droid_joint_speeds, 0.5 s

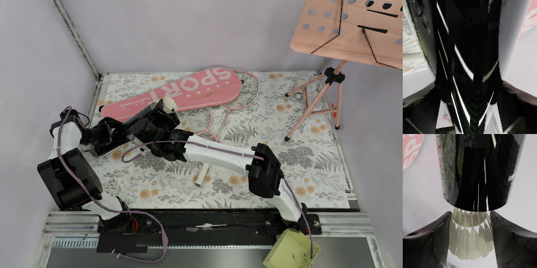R joints 68 124 114 -26 52 -98, 336 147 269, 91 19 -36, 16 64 75, 47. L joints 29 88 61 -53 38 -81, 312 330 136, 42 -47 -77, 90 35 27, 66. Camera -175 -1 955, 51 3 -86, 1 -100 -3

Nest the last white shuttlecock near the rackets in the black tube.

[0.01, 0.04, 0.02, 0.03, 0.01, -0.01, 0.67, 0.00, 0.00, 0.00, 0.00, 0.00, 0.00, 0.71]
